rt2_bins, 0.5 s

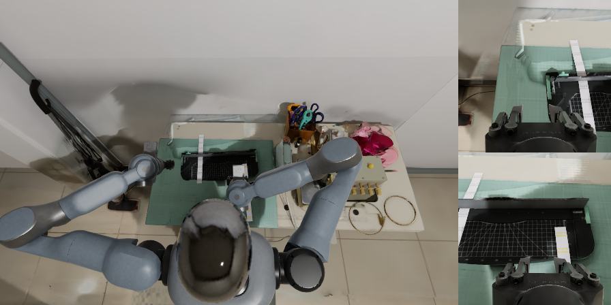R 393 -37 60, 53 4 -85, 6 -100 -1, 38. L 424 274 132, 45 1 -89, 1 -100 0, 43. Camera -27 -36 1157, 45 3 -89, 3 -100 -2

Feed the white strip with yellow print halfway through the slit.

0 125 102 117 129 127 132 149 128 128 128 128 128 128 148
